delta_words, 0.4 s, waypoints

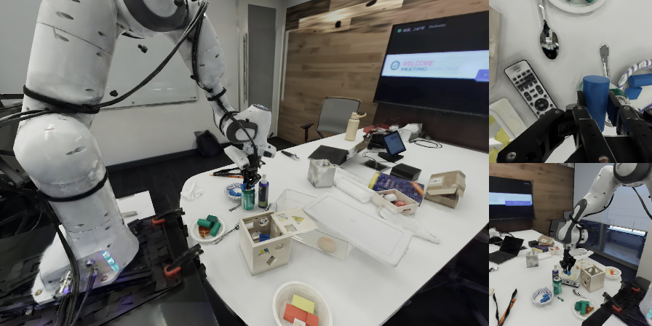R 10 469 732, -15 99 7, -51 -14 85, 28. Camera 649, 0 44 90, 100 0 0

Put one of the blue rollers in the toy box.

R right 31 up 2 near 172 tipaway 5 ccw 28 tipleft 4 close 27
